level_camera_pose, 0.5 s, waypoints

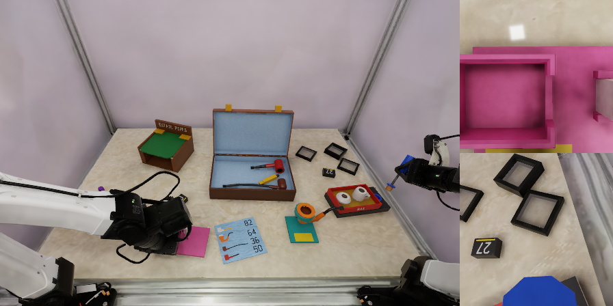R 514 465 471, -10 58 81, 95 30 -11, 21. L -167 594 318, 5 92 38, 99 -1 -12, 44. Camera 638, 1 65 76, 100 -1 0
R629616368490558581595530489021 L458649330505592538599499488044

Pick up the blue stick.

R630618374488530594599499513000 L458650330505592539599499489000
